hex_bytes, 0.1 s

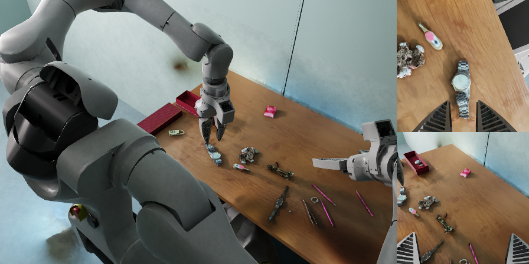R 365 751 637, -16 70 69, 97 0 23, 119. L 51 911 857, 0 100 -1, -91 0 -41, 34. Camera 983, 0 72 70, 100 0 0

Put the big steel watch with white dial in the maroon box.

8008008008008008000037FB8008028047FA80AB55
